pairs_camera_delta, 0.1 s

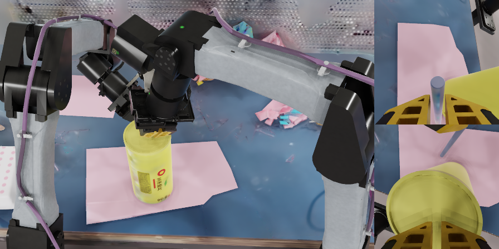R -64 12 760, -26 53 81, 95 -3 32, 3. L -79 -9 905, 71 68 18, -3 28 -96, 9. Camera 779, 0 -66 -76

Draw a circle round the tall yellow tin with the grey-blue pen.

R: position x=+12 y=+22 z=+16 rotation rx=-2.8 ry=+3.7 rz=-3.0 grip=+1 | L: position x=-13 y=-9 z=-17 rotation rx=-0.5 ry=-0.7 rz=-1.9 grip=-9
